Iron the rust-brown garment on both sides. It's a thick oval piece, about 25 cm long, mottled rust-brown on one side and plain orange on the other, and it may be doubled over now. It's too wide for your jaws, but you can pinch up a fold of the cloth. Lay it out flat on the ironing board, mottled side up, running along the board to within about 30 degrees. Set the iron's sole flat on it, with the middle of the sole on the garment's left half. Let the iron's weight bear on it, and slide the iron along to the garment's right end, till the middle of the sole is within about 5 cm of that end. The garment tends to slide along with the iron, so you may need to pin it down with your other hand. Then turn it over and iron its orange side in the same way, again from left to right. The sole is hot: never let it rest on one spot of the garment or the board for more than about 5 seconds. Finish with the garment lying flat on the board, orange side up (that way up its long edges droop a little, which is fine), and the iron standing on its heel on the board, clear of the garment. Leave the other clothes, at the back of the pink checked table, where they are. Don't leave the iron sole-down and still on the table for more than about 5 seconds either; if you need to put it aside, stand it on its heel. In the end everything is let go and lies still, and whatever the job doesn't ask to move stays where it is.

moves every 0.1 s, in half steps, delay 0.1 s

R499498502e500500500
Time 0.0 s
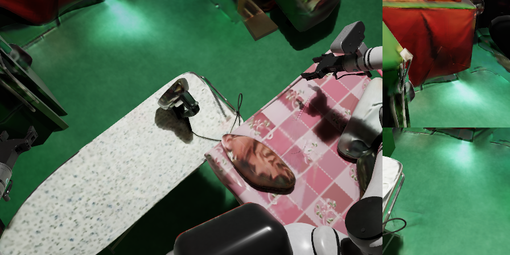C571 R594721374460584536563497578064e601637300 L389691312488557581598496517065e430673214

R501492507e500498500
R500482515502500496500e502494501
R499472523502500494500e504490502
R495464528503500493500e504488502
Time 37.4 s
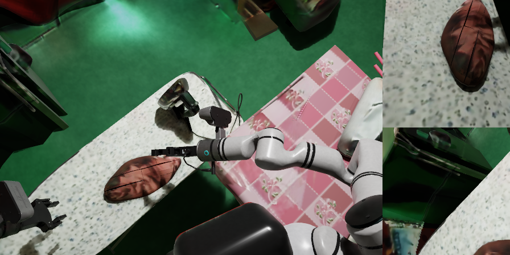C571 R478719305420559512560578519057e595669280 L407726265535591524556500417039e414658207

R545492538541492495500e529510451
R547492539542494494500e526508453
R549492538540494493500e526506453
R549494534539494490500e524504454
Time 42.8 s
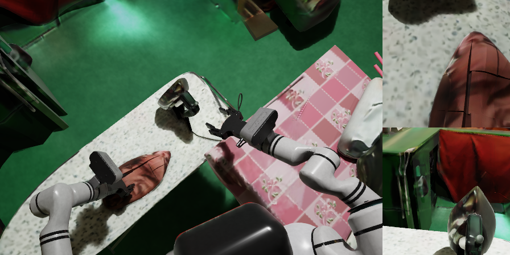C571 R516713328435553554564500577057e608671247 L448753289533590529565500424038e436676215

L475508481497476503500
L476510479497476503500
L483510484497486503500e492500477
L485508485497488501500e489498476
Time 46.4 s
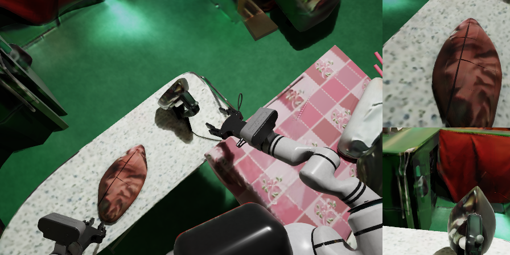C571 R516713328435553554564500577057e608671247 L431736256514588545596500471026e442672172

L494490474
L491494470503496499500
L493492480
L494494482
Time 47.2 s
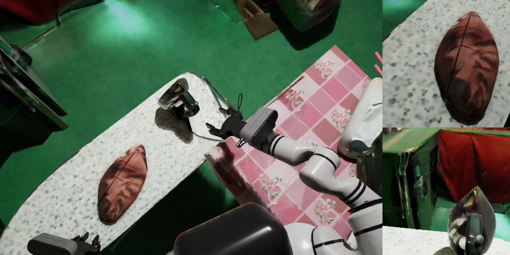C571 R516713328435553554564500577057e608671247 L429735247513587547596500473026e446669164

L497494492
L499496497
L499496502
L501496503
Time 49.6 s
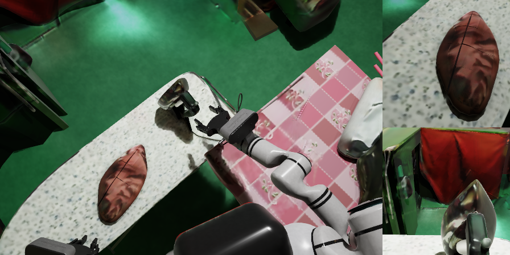C571 R508721334442553562573500568057e590681243 L428734245513587548597500474026e447668162

R483514515
R485510509
R489508511
R490508513
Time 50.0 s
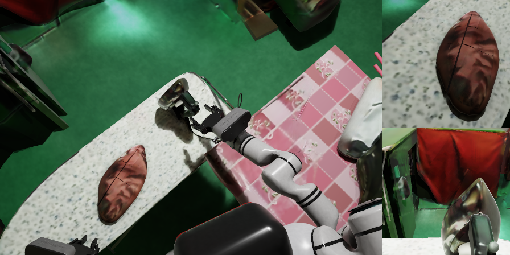C571 R505723336443553563575500567057e585682244 L428734245513587548597500474026e447668162

R488508512
R488508512
R489508511
R492506510
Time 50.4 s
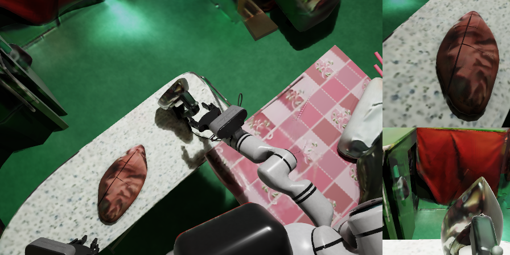C571 R503725339443553563575500567057e583683246 L428734245513587548597500474026e447668162

R492504508
R494504508
R495506507
R495506507
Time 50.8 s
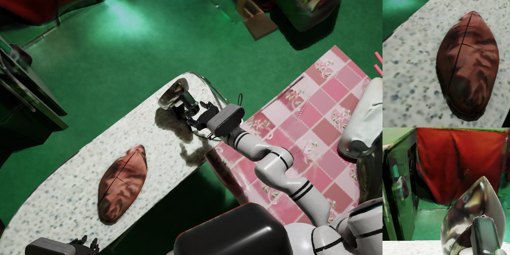C571 R502726340443553563574500567057e582683247 L428734245513587548597500474026e447668162

R493506506
R492504508
R492504508
R492504508
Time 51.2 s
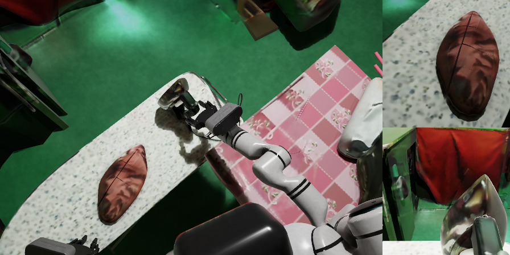C571 R501727341443553563575500567057e581683248 L428734245513587548597500474026e447668162

R493506506
R495506507
R495504507
R495504507
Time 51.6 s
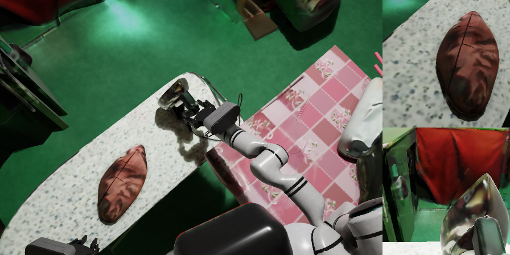C571 R500728342443553563575500567057e580683250 L428734245513587548597500474026e447668162

R494502504500502500460
R497500501500502500460
R498500499500502500460e504498506
R502502501500500500473e508498508
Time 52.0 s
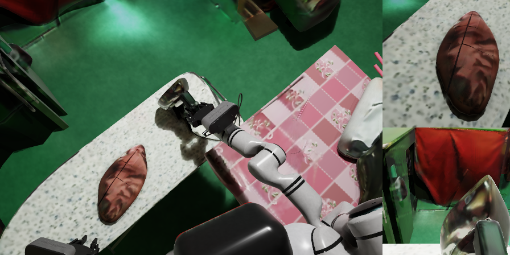C571 R499728343444553564575500566027e579684250 L428734245513587548597500474026e447668162

R502502501501498498475
R502502501498500499475
R502502501500500500475
hold
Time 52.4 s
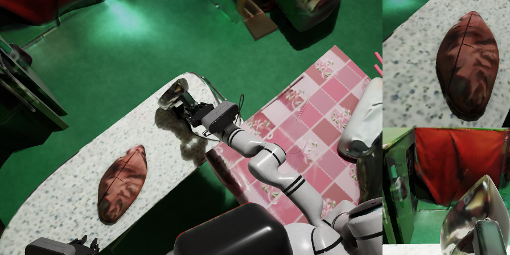C571 R499728343444553564575501566026e580683251 L428734245513587548597500474026e447668162

hold
hold
hold
R503490497492500492490
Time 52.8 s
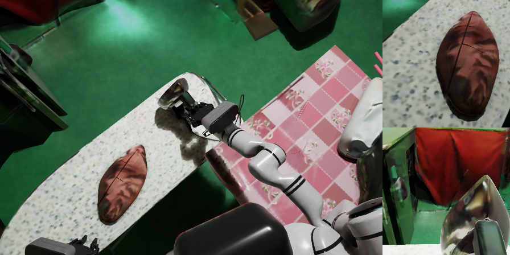C571 R499728343443552564575500566026e580683251 L428734245513587548597500474026e447668162

R506480496486500488490
R504470495485500485490
R498472495489500489490
R493470495489498491490e516484570
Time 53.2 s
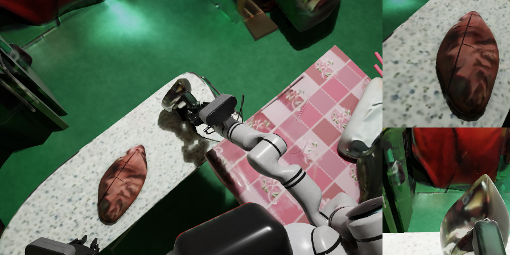C571 R501726342450564558575500566026e578683257 L428734245513587548597500474026e447668162

R492464494487496490490e524474593
R496456498490490487490
R492462503494492493490
R482464501498480499490
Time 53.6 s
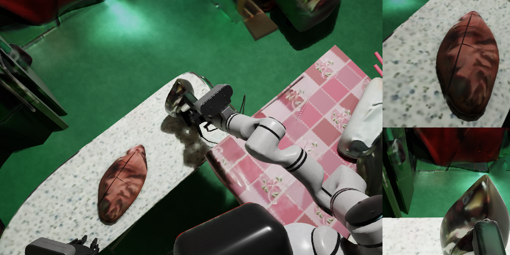C571 R503723340455574550574500567026e581679271 L428734245513587548597500474026e447668162

R476468494499468502490e542460561
R480472496501464503490e551454558
R482472501505462504490
R483474499504462506490
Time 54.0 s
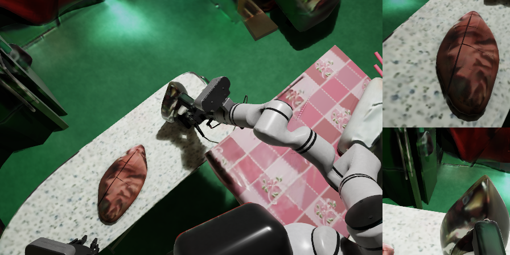C571 R500720338446576535554500584026e587671282 L428734245513587548597500474026e447668162

R479472498502462505490
R478470500502464505490
R477468499501464507490
R481474503514464504490
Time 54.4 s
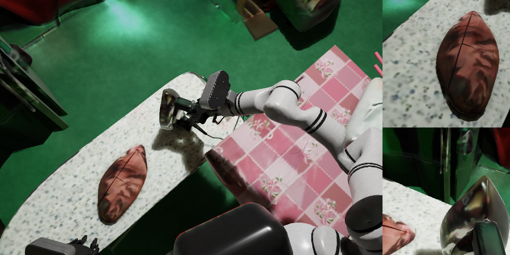C571 R499718336438576519528499596026e591664288 L428734245513587548597500474026e447668162

R484478506527464498490
R485484505547446492490
R487484501561430489490
R488482504566426488490
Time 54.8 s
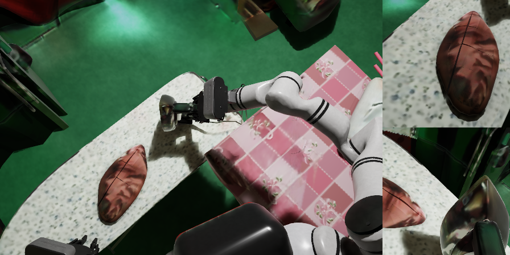C571 R498717336438576517495474596026e592660292 L428734245513587548597500474026e447668162

R487482505566426488490
R484482502564426488490
R483482504564426488490
R485482505566424488490
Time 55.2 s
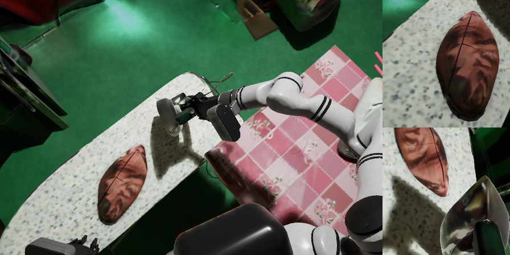C571 R499717336438576518443440556026e595656294 L428734245513587548597500474026e447668162

R485482505564426488490
R487484505564428488490
R486484503566424488490
R484482502551440493490
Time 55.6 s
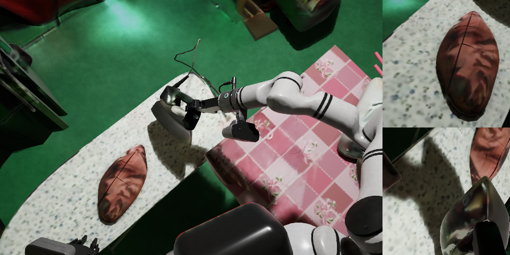C571 R499717336438576518422442475026e596652297 L428734245513587548597500474026e447668162

R484482502536460496490
R476482496522474500490
R467482486512482503490
R461482479507486505490
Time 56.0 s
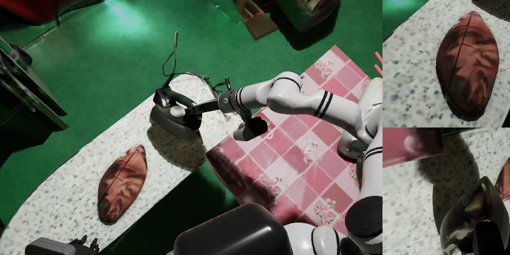C571 R498717336438576517427452451026e596650298 L428734245513587548597500474026e447668162

R460484477507486505490
R458484476508486506490
R466484483507490505490
R467484482507490505490
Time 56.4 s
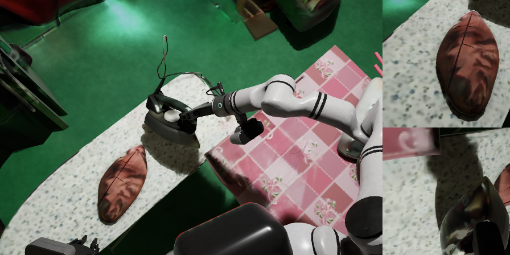C571 R494717332437576515432454443026e594650299 L428734245513587548597500474026e447668162

R463482480507486505490
R461484475507484505490
R460482477507486505490
R463484476507486505490
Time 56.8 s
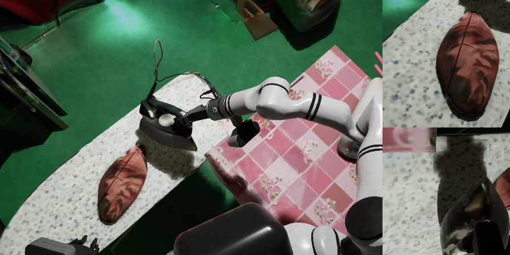C571 R490717329436576513437458435026e592650300 L428734245513587548597500474026e447668162

R467484480504490506490
R467486480504490506490
R464484478507486505490
R459482474508484506490
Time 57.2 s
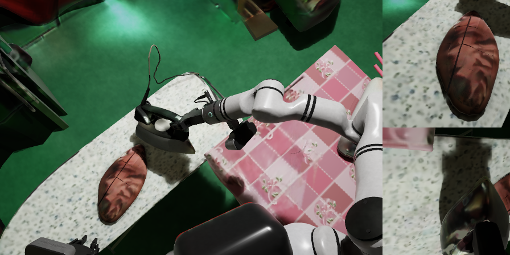C571 R487717325436576511442460429026e590650300 L428734245513587548597500474026e447668162

R459482474508486506490
R461484475507486505490
R465482481504490506490
R467484480505490504490
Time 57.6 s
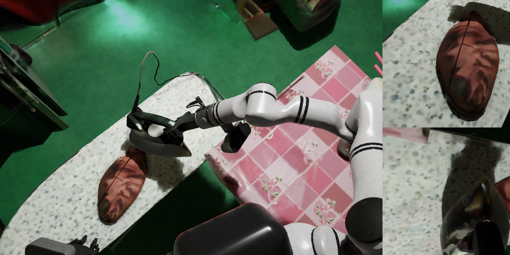C571 R482716322435575509449464422026e587650301 L428734245513587548597500474026e447668162

R466486477507488505490
R461484473507484505490
R460484472507484505490
R460484472505486504490
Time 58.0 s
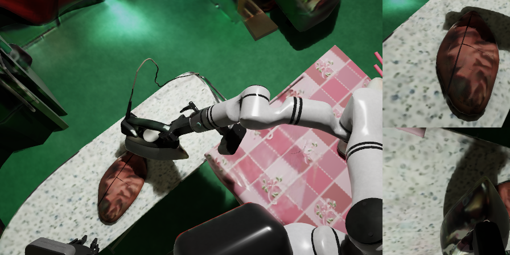C571 R479716318435576506455468416026e584650302 L428734245513587548597500474026e447668162

R466486477505490504490
R468486478505490504490
R467486475507486505490
R462486471505486504490
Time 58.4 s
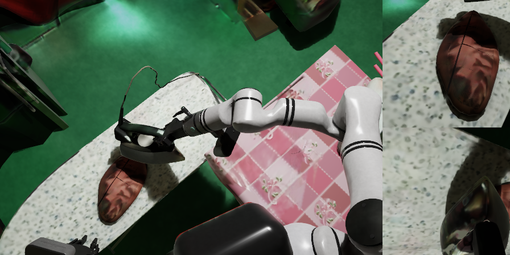C571 R475716315435576505461472412026e580650303 L428734245513587548597500474026e447668162

R461486473505486504490
R461486473507486505490
R465488475505488504490
R465486475505488504490
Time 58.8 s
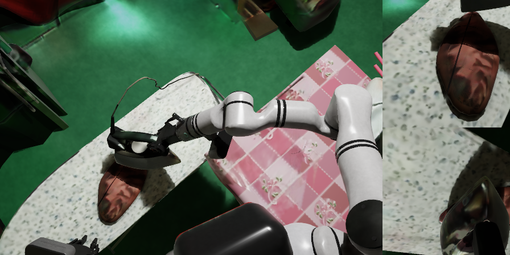C571 R470716311436576502469477408026e576650304 L428734245513587548597500474026e447668162

R463486474505488504490
R463488469505486504490
R463488469505486504490
R464488472505486504490
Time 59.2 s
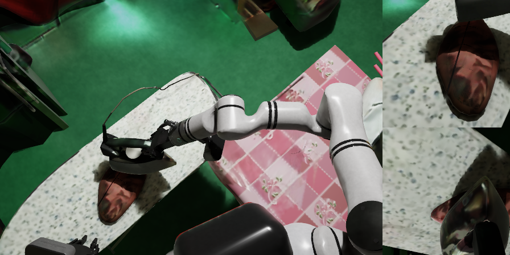C571 R466716306436577500478481404026e571649305 L428734245513587548597500474026e447668162

R463488469505486504490
R473488478502492505490
R471488477502492505490
R469488476504490506490
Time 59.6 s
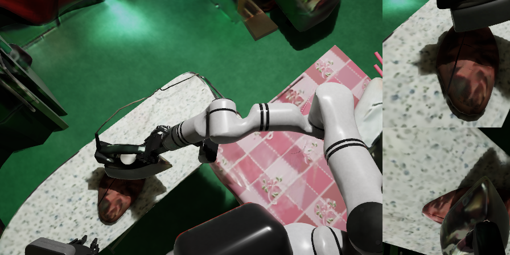C571 R463717303437577498483484403026e567649305 L428734245513587548597500474026e447668162

R461486469504486506490
R461488469505486504490
R461486469505488504490
R463486465504486506490
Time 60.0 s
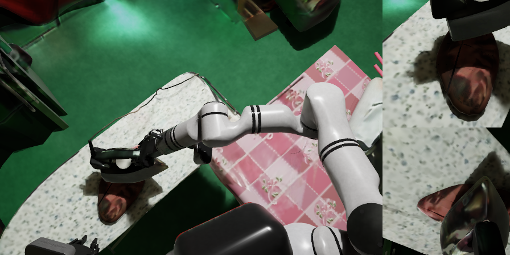C571 R459717300437578497490488401026e563648305 L428734245513587548597500474026e447668162

R469488472502490505490
R466488473502490505490
R462486467504488506490
R460484461502486505490
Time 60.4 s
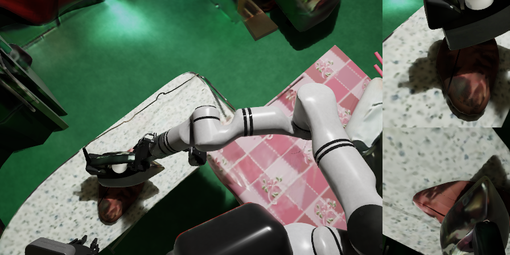C571 R456718297438579496497492400026e559648304 L428734245513587548597500474026e447668162

R460484461502486505490
R465490470502488505490
R469490472503490503490
R469490472502490505490
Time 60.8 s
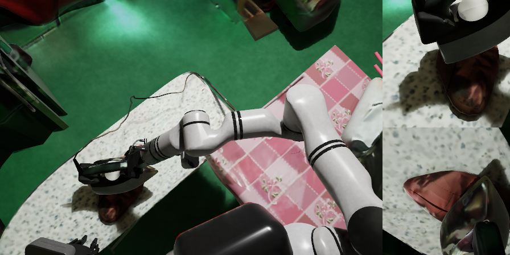C571 R451718293439579493505495400026e553647303 L428734245513587548597500474026e447668162

R475488477502492505490
R478490480500494504490
R476488479500494504490
R475490477500494504490
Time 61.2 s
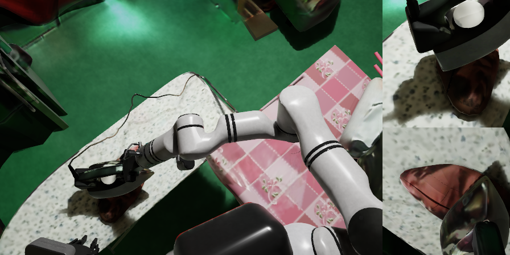C571 R448718290439579493510498400026e550647302 L428734245513587548597500474026e447668162

R478490475500492504490
R479490478501492503490
R478488480500494504490
R478488480500494504490
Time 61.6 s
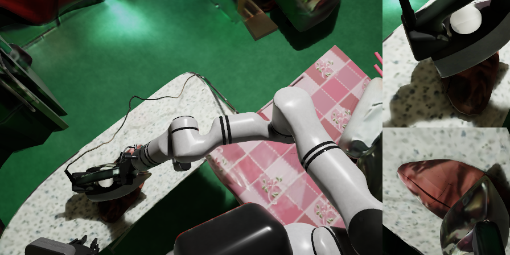C571 R446718288440580492514500401026e547647301 L428734245513587548597500474026e447668162

R480490481498496504490
R479490483498496504490
R480490481500496504490
R480488481500496504490
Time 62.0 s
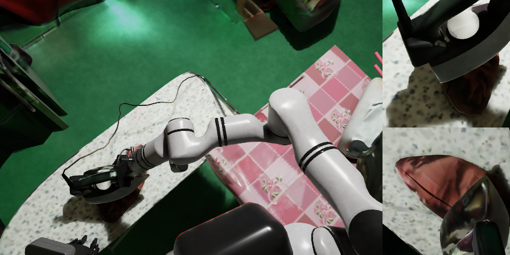C571 R444719287440580491516501401026e545646301 L428734245513587548597500474026e447668162

R480488481500494504490
R482488481498494504490
R482490481498496504490
R480488481500496504490
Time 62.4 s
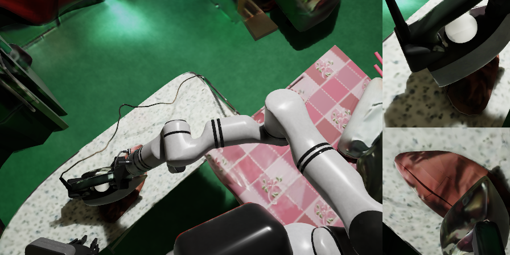C571 R443719285441580491519502402026e544646300 L428734245513587548597500474026e447668162

R480488481500494504490
R483490484498496504490
R486490488
R486488488498498506490
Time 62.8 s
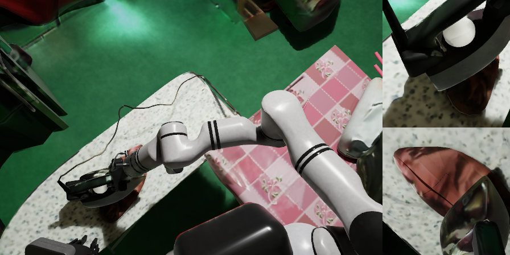C571 R442719284441580490521503402026e542646299 L428734245513587548597500474026e447668162

R488486488498498506490
R488486488
R488486488
R490490492
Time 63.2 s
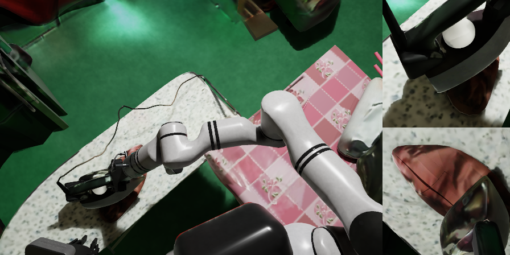C571 R441718284441580490521503402026e542646299 L428734245513587548597500474026e447668162

R493494495
R497496497
R496498498
hold
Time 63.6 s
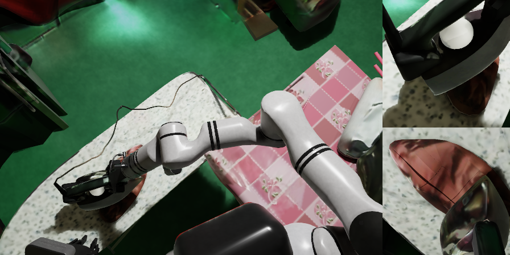C571 R440717283440579489521502402026e542646299 L428734245513587548597500474026e447668162

hold
hold
hold
hold
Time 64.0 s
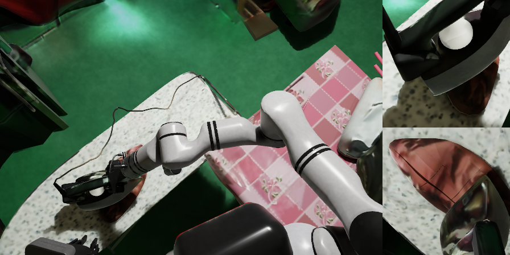C571 R440717283440579489521503402026e542646299 L428734245513587548597500474026e447668162

hold
hold
hold
hold
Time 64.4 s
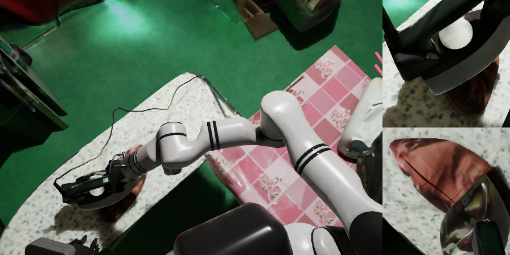C571 R440717283440579489521503402026e542646299 L428734245513587548597500474026e447668162

hold
hold
hold
hold
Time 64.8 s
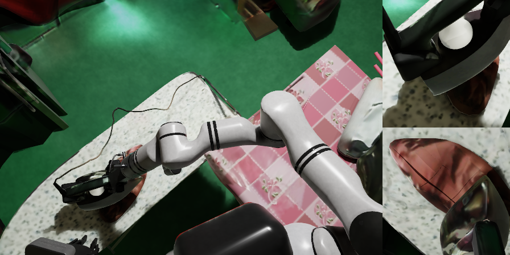C571 R440717283440579489521503402026e542646299 L428734245513587548597500474026e447668162

hold
hold
hold
hold
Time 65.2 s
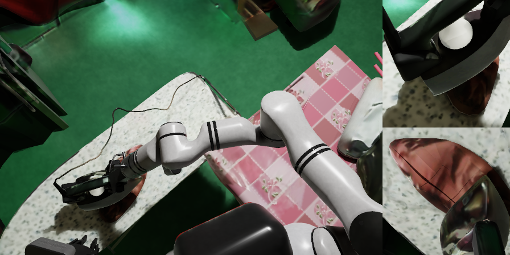C571 R440717283440579489521503402026e542646299 L428734245513587548597500474026e447668162

hold
hold
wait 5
R502500501 L504506510498496499500
R501502503 L507512520496492500500
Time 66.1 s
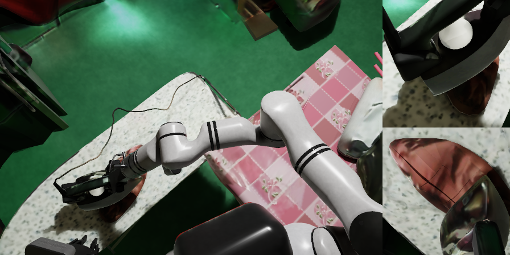C571 R440717283440579489521503402026e542646299 L428734245512587548597500475026e447668163

R501504503499500502490 L512512529495492502500
R502504505 L510512528495492502500
R505506504499502502490 L510512528496492500500
R503506503 L510514528496492500500
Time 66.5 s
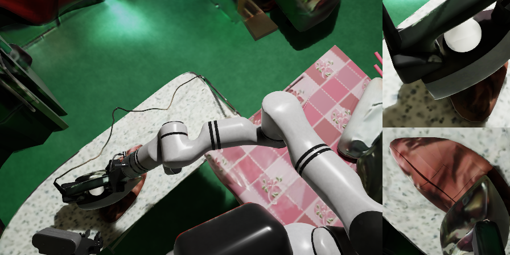C571 R440718283439578488521502402026e542646299 L429737250509589545598500482026e447672167

R503506503501500503490 L510510524496494500500
R502506505 L510510524496494500500
R505506504 L509512525495494502500
R505506504499500502490 L512514529496494500500
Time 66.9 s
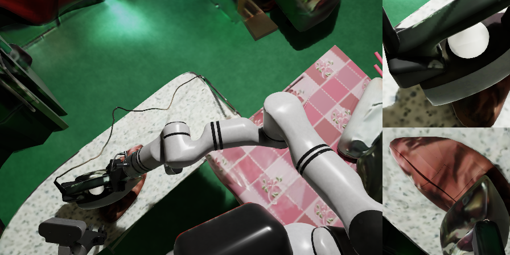C571 R440718284437577489521503402026e544647299 L431739254506591542599500488026e447675173

R505506504 L511514526494492500500
R505506504e507496505 L511514526493492501500
R503506503499500502490 L512514529495492502500e488506530
R503504508 L510512524496494500500e483502521
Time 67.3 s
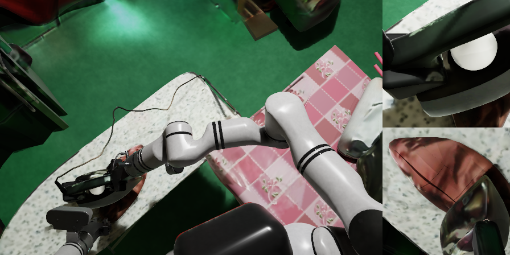C571 R440719284436576488521502402026e545648300 L433742259503592538600499494026e448678180

R503506508 L502514520497496501500
R506508507499500502490 L500518520497496501500
R504506506 L507518520497496501500
R505508504 L505516519e483498515
